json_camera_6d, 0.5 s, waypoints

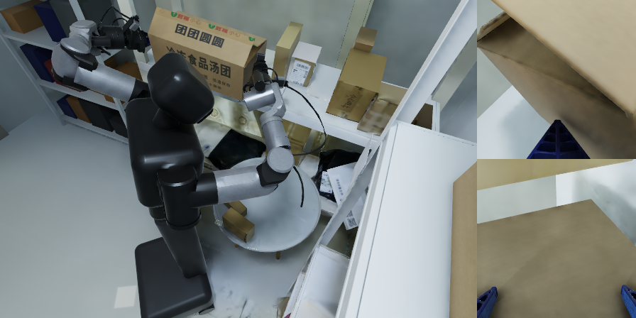R 72 -378 1081, 3 -60 80, -19 78 59, 103. L -358 -541 1150, 84 -24 49, 33 94 -12, 0. Camera 1228, 0 -65 -76
{"right": {"position": [0.072, -0.378, 1.081], "rotation": [0.982, 0.166, 0.091, -0.187, 0.783, 0.593], "gripper": 0.103}, "left": {"position": [-0.358, -0.541, 1.150], "rotation": [0.428, -0.260, -0.866, 0.332, 0.936, -0.118], "gripper": 0.000}}

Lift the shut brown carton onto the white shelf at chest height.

{"right": {"position": [0.079, -0.431, 1.119], "rotation": [0.984, 0.140, 0.108, -0.177, 0.774, 0.609], "gripper": 0.103}, "left": {"position": [-0.315, -0.569, 1.175], "rotation": [0.399, -0.253, -0.881, 0.315, 0.941, -0.127], "gripper": 0.000}}
